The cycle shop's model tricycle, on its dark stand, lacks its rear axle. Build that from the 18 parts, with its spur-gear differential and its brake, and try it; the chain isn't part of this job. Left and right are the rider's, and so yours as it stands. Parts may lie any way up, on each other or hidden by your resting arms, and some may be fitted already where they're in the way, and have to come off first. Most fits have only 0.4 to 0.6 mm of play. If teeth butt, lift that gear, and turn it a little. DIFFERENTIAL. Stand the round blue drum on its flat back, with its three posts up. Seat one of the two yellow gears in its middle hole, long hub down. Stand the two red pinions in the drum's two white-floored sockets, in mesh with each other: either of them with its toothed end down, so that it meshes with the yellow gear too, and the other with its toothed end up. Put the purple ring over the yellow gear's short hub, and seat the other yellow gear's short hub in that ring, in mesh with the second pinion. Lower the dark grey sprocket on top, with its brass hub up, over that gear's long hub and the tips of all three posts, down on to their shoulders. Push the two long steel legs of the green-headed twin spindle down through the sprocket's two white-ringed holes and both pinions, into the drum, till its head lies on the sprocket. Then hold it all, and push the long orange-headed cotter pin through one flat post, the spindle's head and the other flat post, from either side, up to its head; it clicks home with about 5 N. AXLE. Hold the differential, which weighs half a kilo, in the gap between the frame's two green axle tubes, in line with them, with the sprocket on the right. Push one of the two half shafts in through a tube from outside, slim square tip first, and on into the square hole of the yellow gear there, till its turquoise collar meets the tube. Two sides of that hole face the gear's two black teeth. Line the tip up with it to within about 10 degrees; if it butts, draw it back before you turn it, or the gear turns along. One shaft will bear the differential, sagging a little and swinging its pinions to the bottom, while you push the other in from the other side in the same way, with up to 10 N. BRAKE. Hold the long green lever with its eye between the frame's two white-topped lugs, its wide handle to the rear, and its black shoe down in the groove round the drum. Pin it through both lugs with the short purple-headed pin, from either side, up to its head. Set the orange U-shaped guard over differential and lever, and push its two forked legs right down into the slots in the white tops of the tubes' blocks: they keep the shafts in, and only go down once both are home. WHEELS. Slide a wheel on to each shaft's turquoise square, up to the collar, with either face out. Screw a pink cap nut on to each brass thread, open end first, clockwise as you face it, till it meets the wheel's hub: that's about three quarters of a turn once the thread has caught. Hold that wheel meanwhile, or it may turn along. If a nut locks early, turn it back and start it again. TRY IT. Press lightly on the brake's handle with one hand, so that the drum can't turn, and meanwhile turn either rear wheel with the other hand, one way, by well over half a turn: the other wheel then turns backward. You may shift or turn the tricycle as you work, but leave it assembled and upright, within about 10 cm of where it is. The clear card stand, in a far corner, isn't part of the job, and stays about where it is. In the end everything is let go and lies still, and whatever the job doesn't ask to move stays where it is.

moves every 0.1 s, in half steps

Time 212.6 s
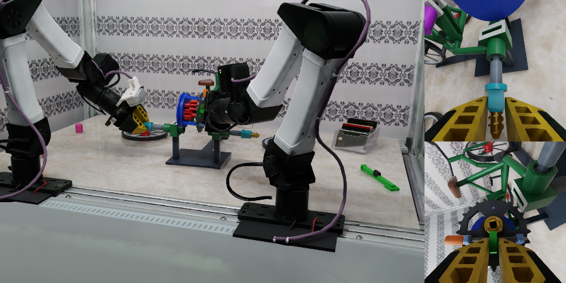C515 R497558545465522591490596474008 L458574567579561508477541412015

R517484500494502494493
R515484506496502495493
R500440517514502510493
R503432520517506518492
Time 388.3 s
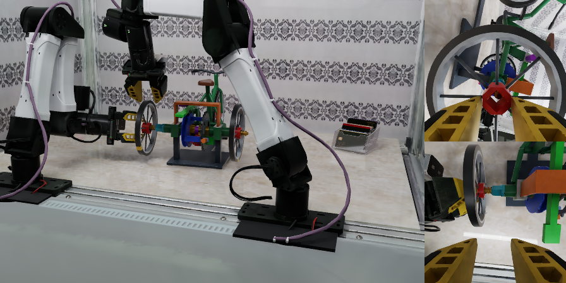C515 R462552545506594534598502479036 L458573565599510509508403523029

L517494494504506499490
L517494494504506499490
L517494494504506499490
L511496494502506499490
L506496494502506499490
L504496494503506501490
L499494498504506501490
L494494502504504501490
L492494503
L494494500
L496494499504504501490
L496492501504504501490
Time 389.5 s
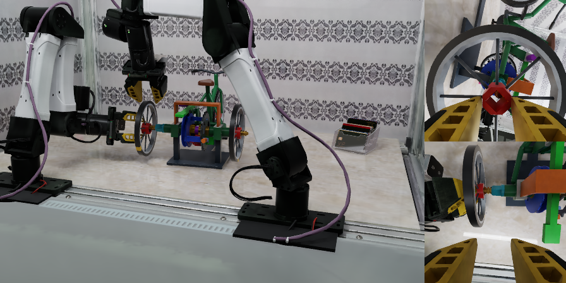C515 R462552545506594534598501479036 L457573565599511509508403524029

L496492501504504501490
L496492501504504501490
L498494501504504499490
hold
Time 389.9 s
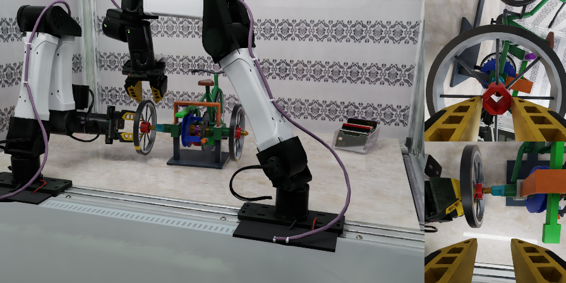C515 R462552545506594534598501479036 L457573564599511508509403523029

hold
L501498504
L501498504
hold
